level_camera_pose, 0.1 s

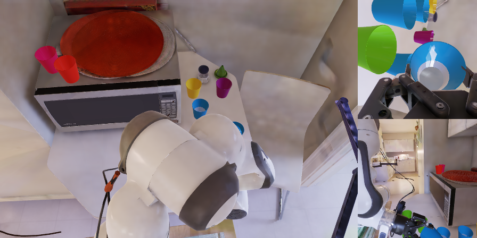R 184 929 521, 7 35 93, -5 -93 35, 75. Camera 1093, 0 84 55, 100 0 0
R546732380507535593495407535075

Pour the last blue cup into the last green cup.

R548732382505548588524414545036
